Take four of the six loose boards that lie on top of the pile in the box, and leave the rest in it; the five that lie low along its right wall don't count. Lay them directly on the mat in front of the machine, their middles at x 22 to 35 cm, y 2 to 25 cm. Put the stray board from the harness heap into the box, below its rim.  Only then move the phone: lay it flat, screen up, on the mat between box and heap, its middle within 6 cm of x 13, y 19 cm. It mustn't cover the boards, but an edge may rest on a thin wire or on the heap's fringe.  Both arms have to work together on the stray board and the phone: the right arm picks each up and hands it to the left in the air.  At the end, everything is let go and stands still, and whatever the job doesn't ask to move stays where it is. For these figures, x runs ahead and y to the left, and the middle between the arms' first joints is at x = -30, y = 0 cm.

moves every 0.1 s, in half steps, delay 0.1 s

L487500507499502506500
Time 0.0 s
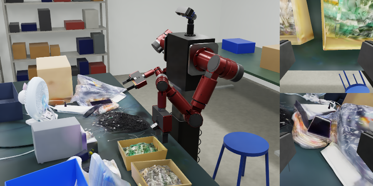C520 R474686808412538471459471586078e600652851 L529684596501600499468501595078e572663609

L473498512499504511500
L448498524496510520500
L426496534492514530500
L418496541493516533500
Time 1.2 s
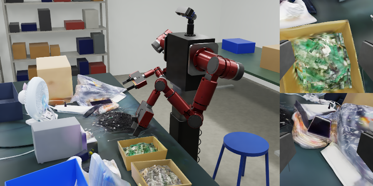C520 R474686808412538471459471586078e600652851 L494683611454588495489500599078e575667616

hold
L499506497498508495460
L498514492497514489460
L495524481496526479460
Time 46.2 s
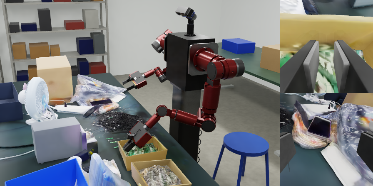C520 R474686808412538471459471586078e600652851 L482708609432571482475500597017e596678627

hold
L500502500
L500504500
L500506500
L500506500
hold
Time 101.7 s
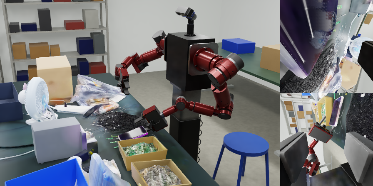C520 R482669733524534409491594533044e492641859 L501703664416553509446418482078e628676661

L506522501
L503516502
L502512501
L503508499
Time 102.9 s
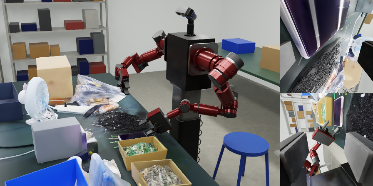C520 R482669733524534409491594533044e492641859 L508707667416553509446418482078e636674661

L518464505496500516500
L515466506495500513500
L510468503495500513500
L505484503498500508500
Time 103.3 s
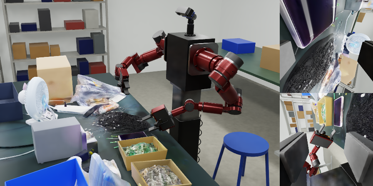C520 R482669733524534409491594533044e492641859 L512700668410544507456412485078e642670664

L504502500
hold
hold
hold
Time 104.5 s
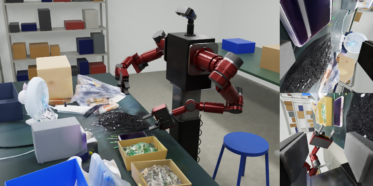C520 R482669733524534409491594533044e492641859 L512699668410542507457411485078e644669665

hold
hold
hold
hold
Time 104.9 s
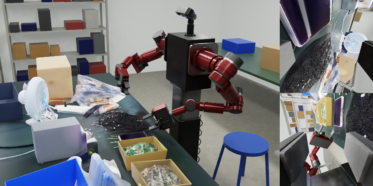C520 R482669733524534409491594533044e492641859 L512699668410542507457411485078e644669665

done
